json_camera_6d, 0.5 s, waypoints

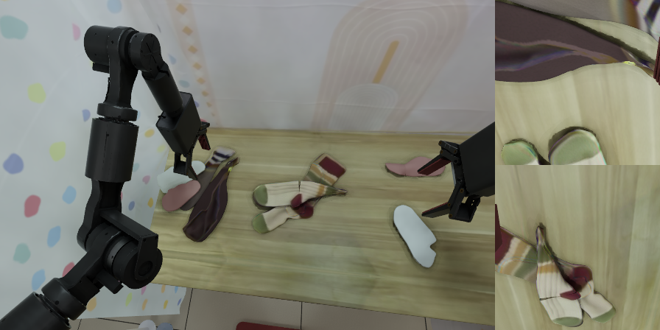R 360 58 599, -11 41 91, -16 89 -42, 84. L -125 -6 777, 10 48 87, 30 -85 43, 82. Camera 807, -11 -44 -89
{"right": {"position": [0.360, 0.058, 0.599], "rotation": [0.982, 0.188, 0.035, -0.156, 0.893, -0.422], "gripper": 0.084}, "left": {"position": [-0.125, -0.006, 0.777], "rotation": [-0.949, -0.218, 0.226, 0.299, -0.850, 0.434], "gripper": 0.082}}

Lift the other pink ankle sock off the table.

{"right": {"position": [0.360, 0.058, 0.599], "rotation": [0.982, 0.188, 0.035, -0.156, 0.893, -0.422], "gripper": 0.085}, "left": {"position": [-0.162, -0.021, 0.794], "rotation": [-0.574, -0.711, 0.407, 0.811, -0.560, 0.167], "gripper": 0.086}}
